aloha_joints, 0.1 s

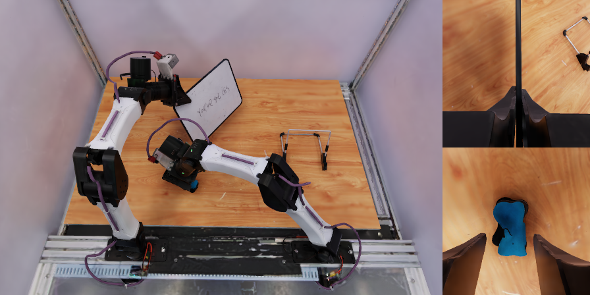R joints 63 135 117 -49 -3 -10, 235 159 43, 12 38 -92, 96 -29 1, 55. L joints -6 102 91 -25 40 -3, 457 150 234, 55 -70 -46, -56 -71 43, 5. Camera -169 29 956, 51 0 -86, 1 -100 0
[-0.097, 1.777, 1.588, -0.443, 0.702, -0.048, 0.06, 1.098, 2.352, 2.038, -0.848, -0.053, -0.173, 0.64]

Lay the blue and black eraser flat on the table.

[-0.097, 1.777, 1.588, -0.443, 0.702, -0.048, 0.00, 1.099, 2.396, 2.046, -0.840, -0.055, -0.190, 0.63]
